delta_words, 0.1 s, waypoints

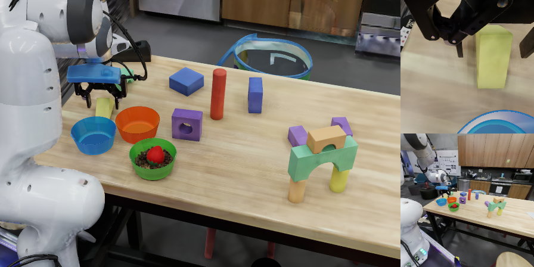R -270 954 1272, 0 100 -2, 100 0 -7, 78. Camera 983, 0 64 77, 100 0 0

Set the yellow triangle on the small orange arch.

R right 1 down 5 away 7 tipaway 1 open 1
